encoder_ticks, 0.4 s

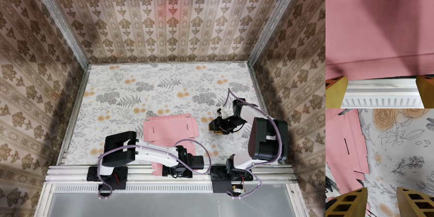R joints -8 86 42 -51 -36 -8, 214 -240 51, 1 58 -81, -4 -81 -58, 35. L joints -88 113 73 -51 3 -86, 0 -40 14, -6 2 -100, -4 -100 -2, 86. Camera -169 0 946, 50 3 -86, 0 -100 -3
1954,3025,2525,1469,1641,1956,35,1042,3332,2877,1470,2079,1070,86

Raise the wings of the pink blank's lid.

1954,3025,2524,1469,1640,1956,36,1069,3322,2876,1461,2046,1089,85
